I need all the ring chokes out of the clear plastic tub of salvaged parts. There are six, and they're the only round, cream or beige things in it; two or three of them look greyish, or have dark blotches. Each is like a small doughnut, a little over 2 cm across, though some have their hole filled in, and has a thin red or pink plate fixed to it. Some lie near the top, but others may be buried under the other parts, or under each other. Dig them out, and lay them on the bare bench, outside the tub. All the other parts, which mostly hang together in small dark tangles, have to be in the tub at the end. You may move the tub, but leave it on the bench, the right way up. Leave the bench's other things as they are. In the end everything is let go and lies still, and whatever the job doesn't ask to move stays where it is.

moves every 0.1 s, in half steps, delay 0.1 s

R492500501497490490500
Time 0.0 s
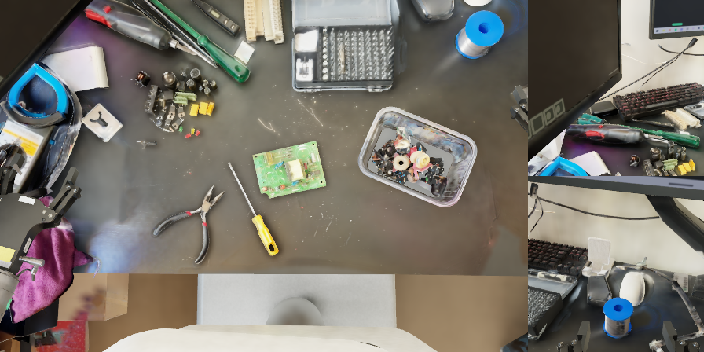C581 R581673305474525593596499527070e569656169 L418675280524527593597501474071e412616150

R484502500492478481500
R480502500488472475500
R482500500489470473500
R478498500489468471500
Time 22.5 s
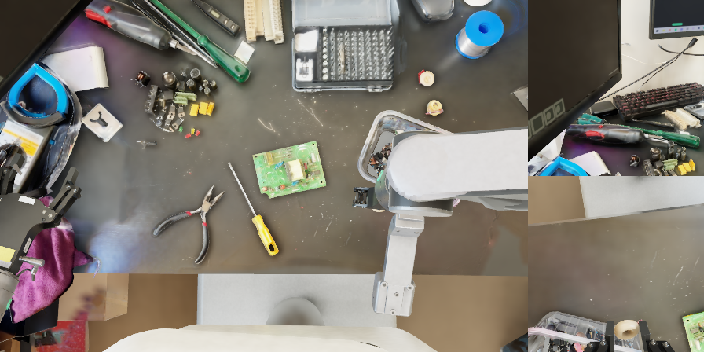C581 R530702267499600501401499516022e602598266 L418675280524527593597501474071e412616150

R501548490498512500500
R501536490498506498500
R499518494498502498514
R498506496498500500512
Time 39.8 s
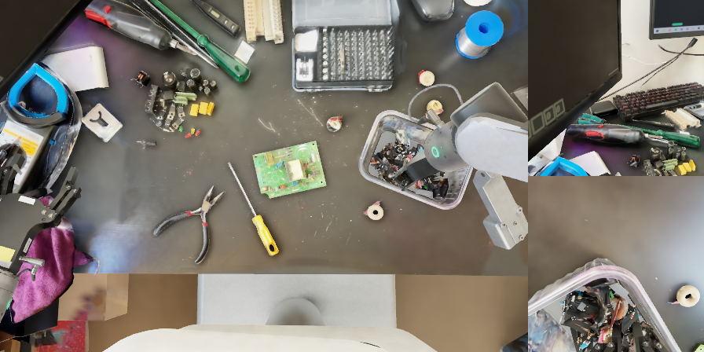C581 R540708281480598499422484440010e614602252 L418675280524527593597501474071e412616150

R504496498
R502488498
R502468500
R498448502
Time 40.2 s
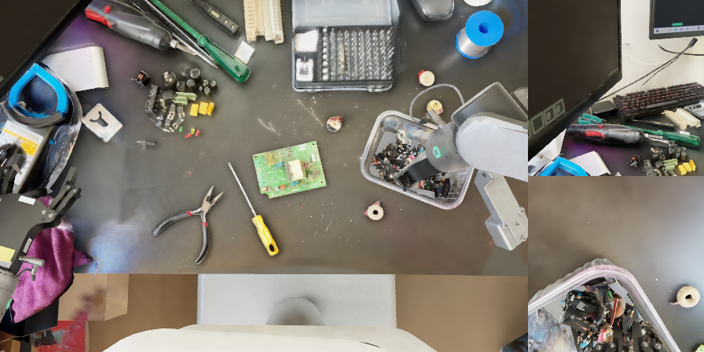C581 R541706280482598498422484440008e614601252 L418675280524527593597501474071e412616150

R497462506502500502504
R497484506
R498496500
R498496500
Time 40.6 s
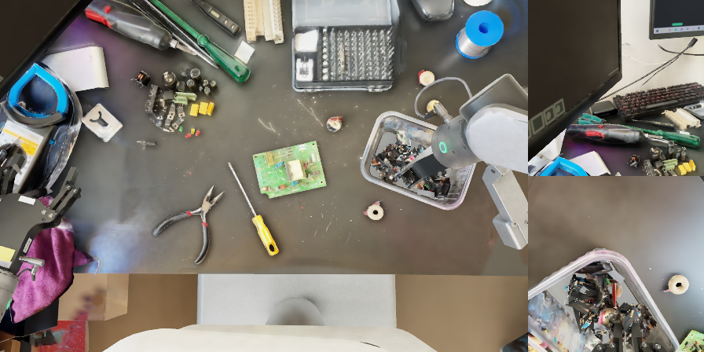C581 R541701281481598499422484440008e615599250 L418675280524527593597501474071e412616150

hold
hold
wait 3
R522494516
R547488531
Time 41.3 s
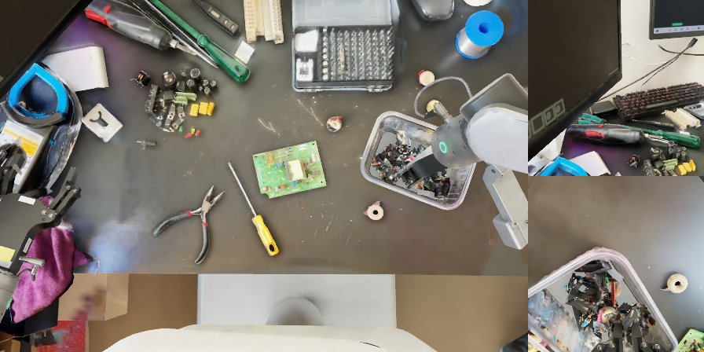C581 R542700281481598498423483439008e616599249 L418675280524527593597501474071e412616150

R562498546
R560510544
R538522526
R517532510
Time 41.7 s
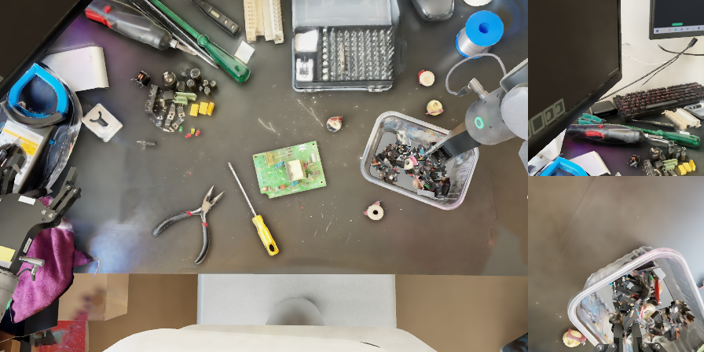C581 R553701289481598499422484440008e618598246 L418675280524527593597501474071e412616150

R504524500500500500514
R507514493498500498513e493488511
R500500498498500500509e495482510
R502492504
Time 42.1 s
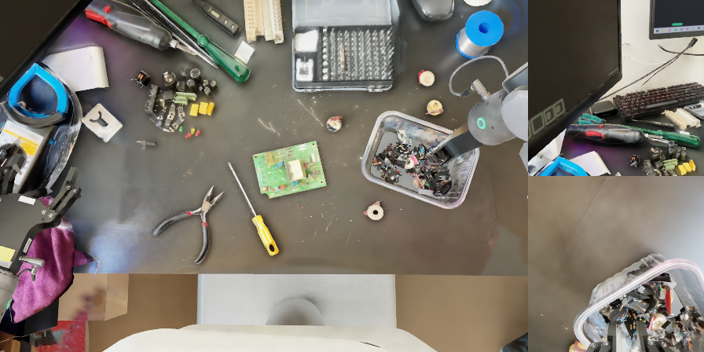C581 R553704289481598498422484440019e617598246 L418675280524527593597501474071e412616150

R502474502500502498500
R502456500500506496500
R492446503501524488500
R486444503500542480500
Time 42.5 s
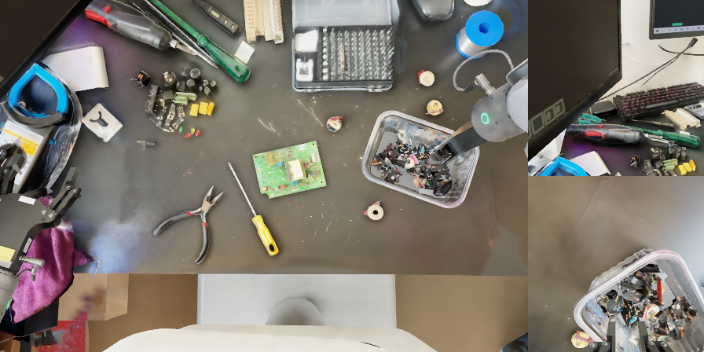C581 R553697288485599499416486448019e616594248 L418675280524527593597501474071e412616150

R478454500498546476500e467456545
R478466498499548472500e456456556
R488482501500524482500
R496496500
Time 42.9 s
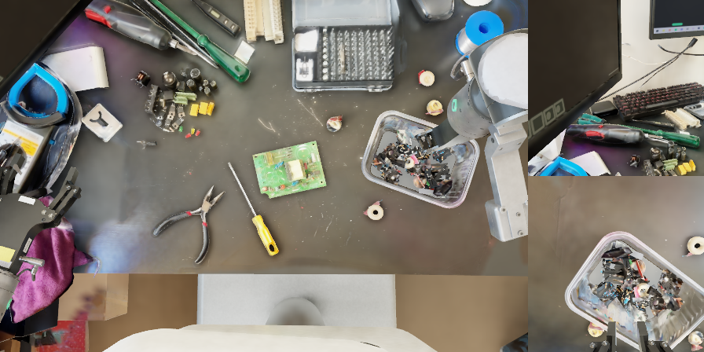C581 R549690288500600500403500475019e612589253 L418675280524527593597501474071e412616150

hold
hold
R488508499496516500511
R474514495490534499511
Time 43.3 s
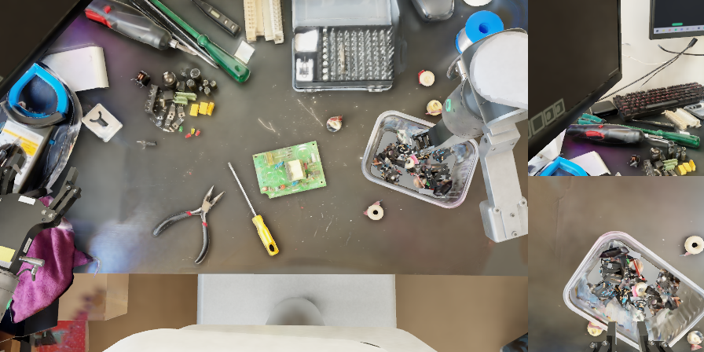C581 R548690288499600498402499480023e610588256 L418675280524527593597501474071e412616150

R470518495488538497507
R472516497490538497500
R484510498494522499500
R496504502
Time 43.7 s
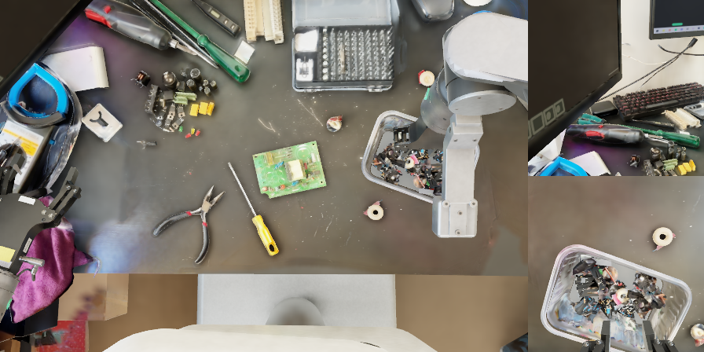C581 R543693286499600492400499504030e606588261 L418675280524527593597501474071e412616150

hold
hold
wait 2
R503508492504476500494
R506516484510452501494
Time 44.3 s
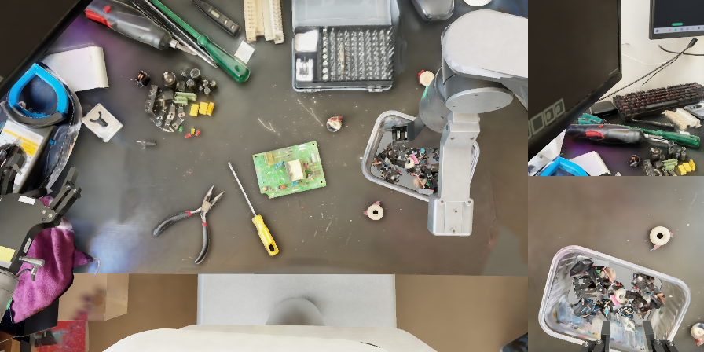C581 R543693287500600494400500497028e606589261 L418675280524527593597501474071e412616150

R507522473510444501487
R509524471508444503487
R509524471508446503489e524532476
R509524473508446503494e527536475
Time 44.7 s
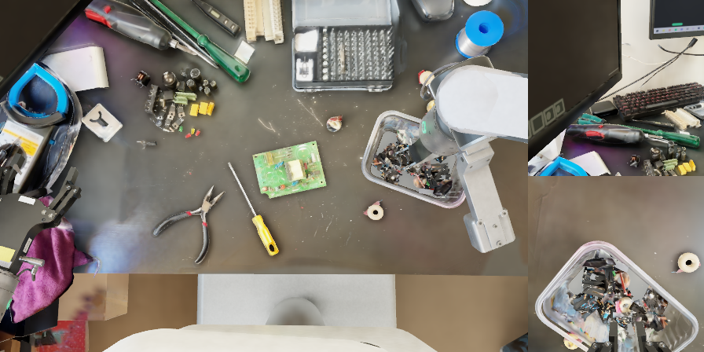C581 R545698284500600503410501456012e608592258 L418675280524527593597501474071e412616150

R501524474504460502500
R502524482502476502500
R501528490502488502500
R501534492
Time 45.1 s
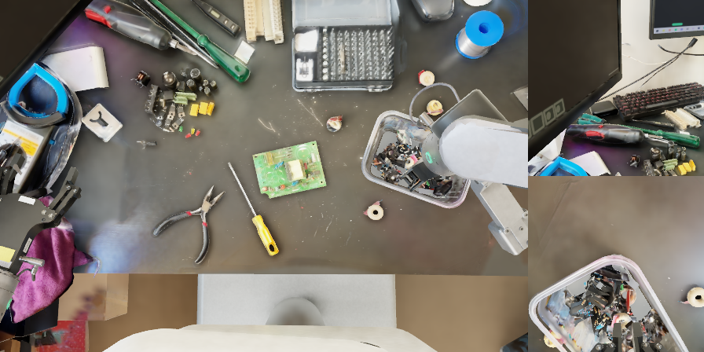C581 R545703281498600506422502437009e611596256 L418675280524527593597501474071e412616150

R500530496
R500522498
R500514498
R500510498
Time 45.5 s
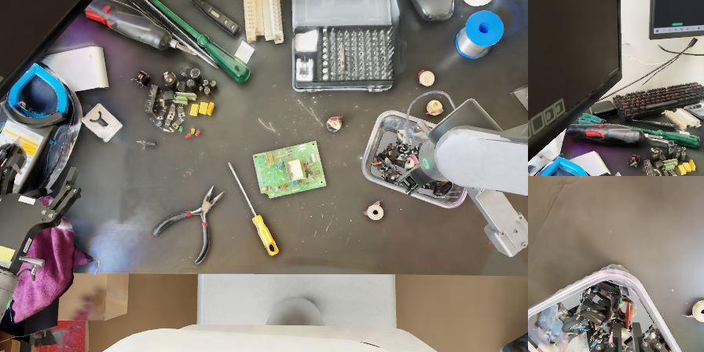C581 R545707281498600506422502438009e610599257 L418675280524527593597501474071e412616150

R500508500
R500506500
R500504500500500500495
R500502498500500500495
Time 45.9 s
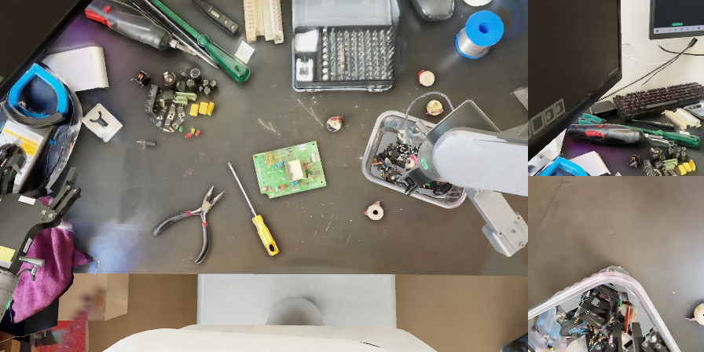C581 R545708281498600505422502437005e610599257 L418675280524527593597501474071e412616150

R500500500500500500495
hold
hold
hold
R500500500500500500504
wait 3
R498494500
R496490500
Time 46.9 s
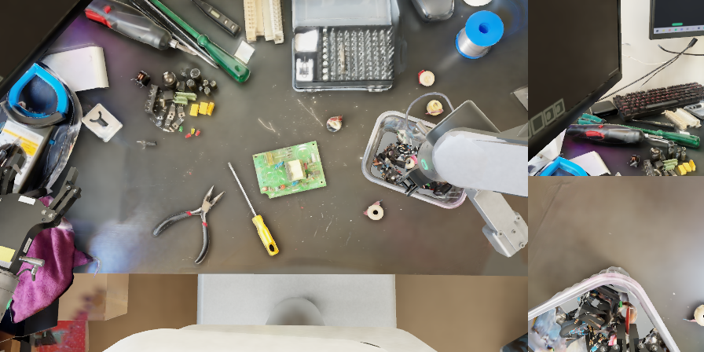C581 R545708281498600505422501438002e610599257 L418675280524527593597501474071e412616150

R494486499
R494484501
R496472502
R498460502
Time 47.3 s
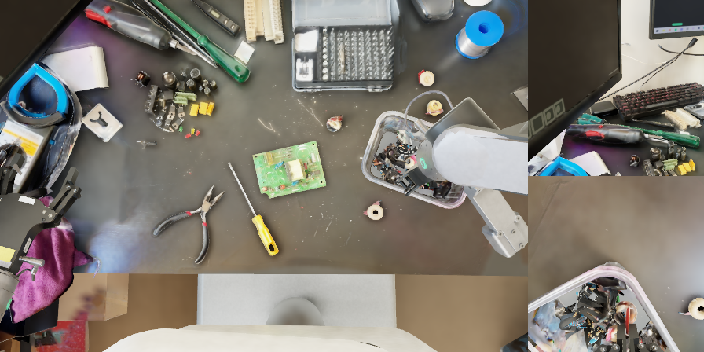C581 R544704280498600505422501438002e610597257 L418675280524527593597501474071e412616150

R505444509500510500500
R511434513500520500500
R521444528500536500500
R531458535496550500500
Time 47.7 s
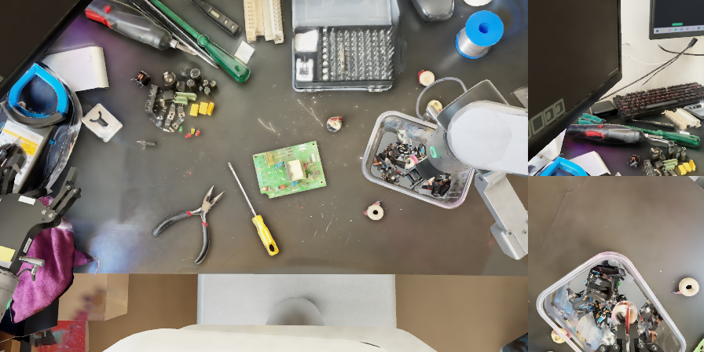C581 R546693281498600502413500450002e612592254 L418675280524527593597501474071e412616150

R534472538496556498500
R531478533496556498500e509500487
R518488518498532498500e507506491
R505498509502510500500
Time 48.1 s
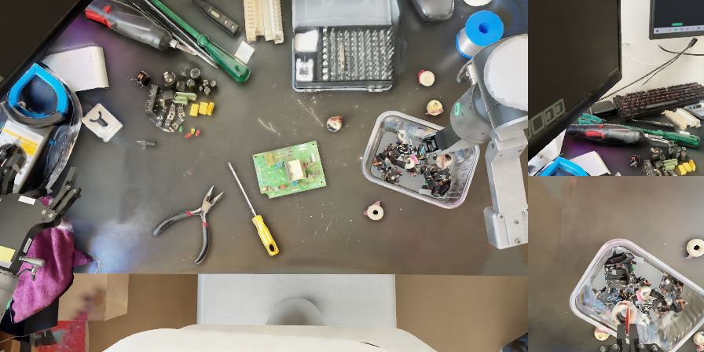C581 R552689287500600500401500483002e614590251 L418675280524527593597501474071e412616150

hold
hold
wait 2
R522504520500506500500
R544506543500514500500
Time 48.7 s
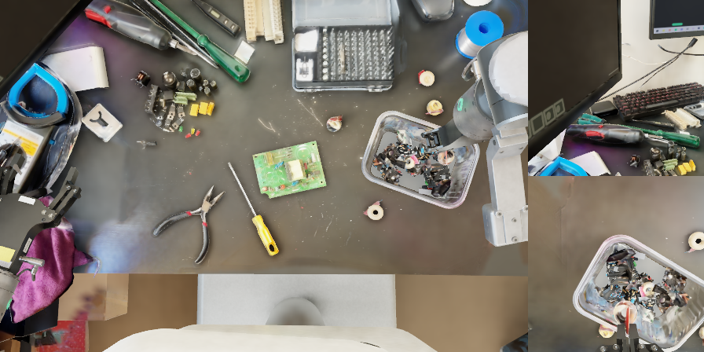C581 R553689288500600500401500485002e615591250 L418675280524527593597501474071e412616150

R566514563500518500500
R573520570500518500500
R561544556498520498500
R542566538498518498500
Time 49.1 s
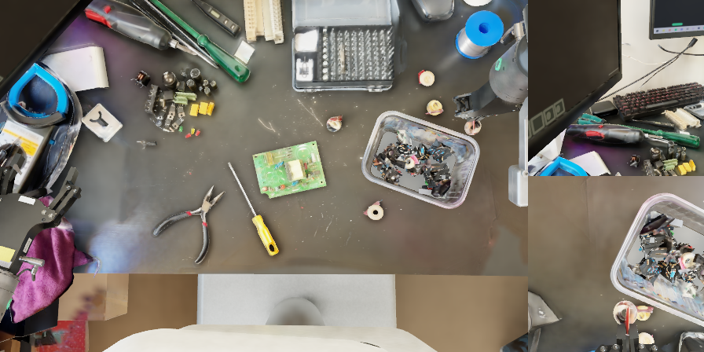C581 R565694302499600501400499498002e615593250 L418675280524527593597501474071e412616150

R521570514498516500500
R510564499498518500500
R505548494498512498500
R502536496e495524506
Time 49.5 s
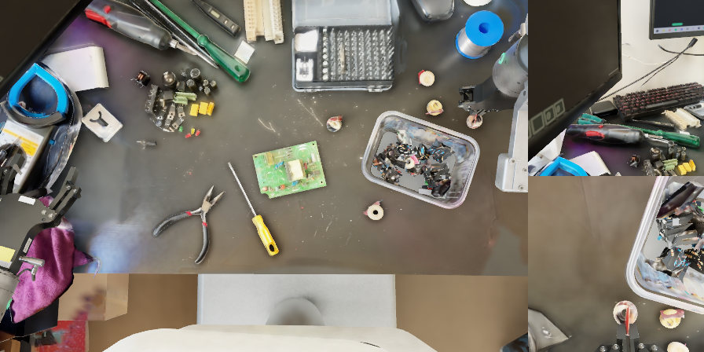C581 R568706303500600500400500509002e613597253 L418675280524527593597501474071e412616150

R500518498500502500527e500518500
R500508498500502500527
R502498500500500500519
R500494500
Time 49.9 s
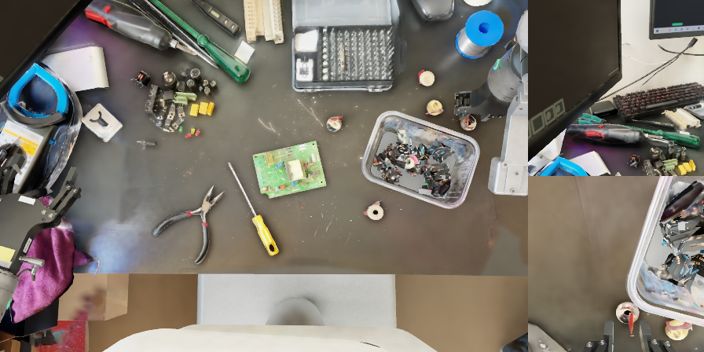C581 R568708303500600500400500509027e613599253 L418675280524527593597501474071e412616150

R500466500498504500500
R500442500498508500500
R477428492498518502500
R452426475496528504500
